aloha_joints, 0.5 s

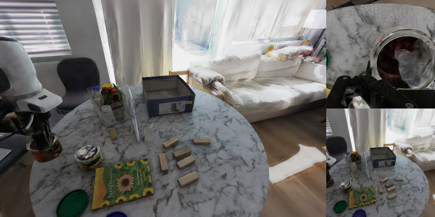R joints 4 -12 4 -162 5 146 24, 345 55 107, -8 3 -100, 36 93 0, 82. Camera 296 -466 504, 67 47 -57, 57 -82 1
[0.075, -0.218, 0.073, -2.822, 0.093, 2.552, 0.425, 0.94]

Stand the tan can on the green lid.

[-0.090, -0.422, -0.033, -2.906, 0.017, 2.446, 0.376, 0.48]
